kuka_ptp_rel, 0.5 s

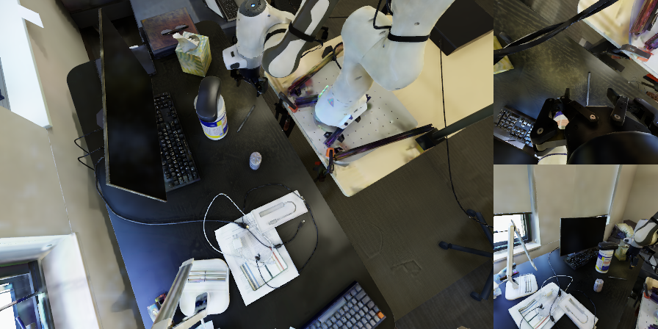R joints 0 -5 -41 -164 -7 160 -64, 281 -226 124, 1 0 -100, -51 86 0, 88. Camera 562 235 873, -16 -24 -96, -87 49 2

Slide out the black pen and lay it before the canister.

END
